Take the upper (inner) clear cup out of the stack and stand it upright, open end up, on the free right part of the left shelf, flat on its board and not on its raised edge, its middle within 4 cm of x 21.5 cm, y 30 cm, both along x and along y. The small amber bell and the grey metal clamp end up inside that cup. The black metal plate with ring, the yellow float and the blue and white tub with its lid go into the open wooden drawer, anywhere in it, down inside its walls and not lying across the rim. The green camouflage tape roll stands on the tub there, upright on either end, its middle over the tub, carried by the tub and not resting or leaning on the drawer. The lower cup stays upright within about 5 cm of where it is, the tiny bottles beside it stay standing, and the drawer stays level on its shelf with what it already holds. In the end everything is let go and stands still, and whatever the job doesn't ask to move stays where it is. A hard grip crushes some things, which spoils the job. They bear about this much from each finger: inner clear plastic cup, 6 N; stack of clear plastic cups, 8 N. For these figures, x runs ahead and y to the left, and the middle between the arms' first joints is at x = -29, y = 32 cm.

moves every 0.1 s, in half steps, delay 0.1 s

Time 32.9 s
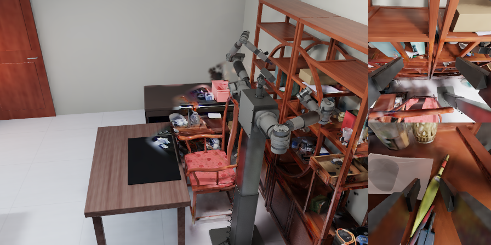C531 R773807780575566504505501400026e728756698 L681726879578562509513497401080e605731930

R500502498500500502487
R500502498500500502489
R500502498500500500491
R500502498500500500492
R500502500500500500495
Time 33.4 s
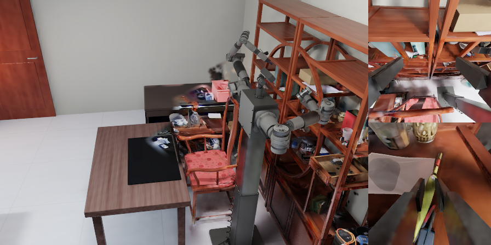C531 R773807780574567504505501400015e728756698 L681726879578562509513497401080e605731930

R500500500498500500495
R500496498498500500504
R500490500
R500492500500482500500
R500494500500466500500
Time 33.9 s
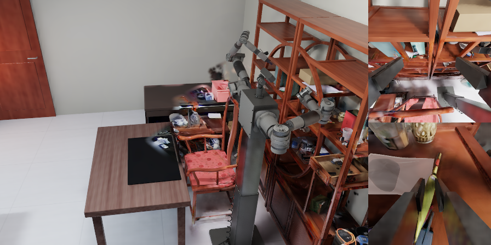C531 R773807780574567506508500400014e729755697 L681726879578562509513497401080e605731930

R505498493500470500500
R507502493500478500500e524516451
R505506497500480500500e521520457
R501508496502484502500
R503502494500494500519
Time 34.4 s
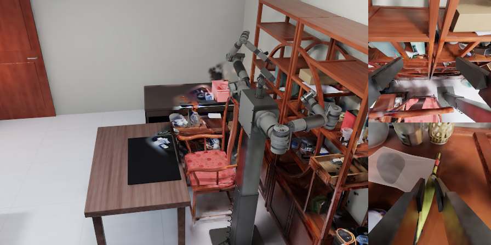C531 R773807780571567523532499405014e735757685 L681726879578562509513497401080e605731930

R503500496500500500519
R500500500500500500506
hold
hold
hold
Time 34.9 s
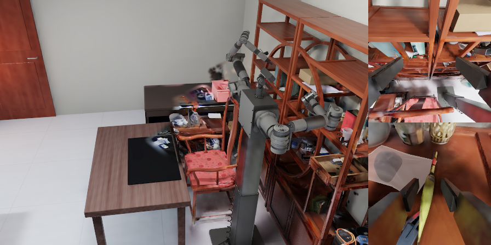C531 R773807780570567525534500406032e735757684 L681726879578562509513497401080e605731930

R502500498500516500500
R500500498500534500500
R495502505500530500500
R493504507500524500500
R495504505500524500500
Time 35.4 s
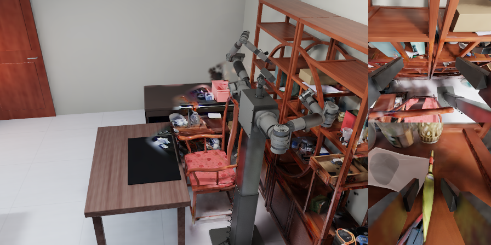C531 R773807779574567511514500401032e732757692 L681726879578562509513497401080e605731930

R495502505500514500500
R495502505
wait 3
R498504500
R498506502
R500504500500500500494
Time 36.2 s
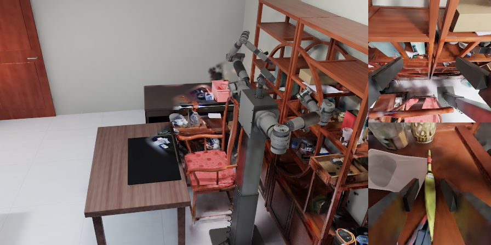C531 R773808779575567504505500400032e729757698 L681726879578562509513497401080e605731930

R500502500500500500494
R500502500500500502487
R500502500498500502487
R500502498498500500488
R498502498500500500490
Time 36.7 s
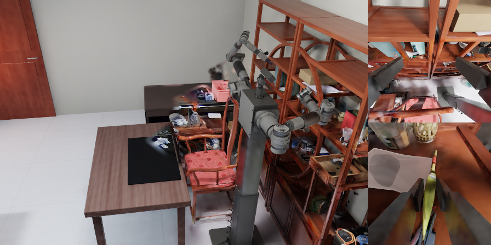C531 R773808780574567504505501400016e729757699 L681726879578562509513497401080e605731930

R500502498500500500491
R500502500500500500495
R500502498500500500495
R500490498500500500495
R500478498498500500504
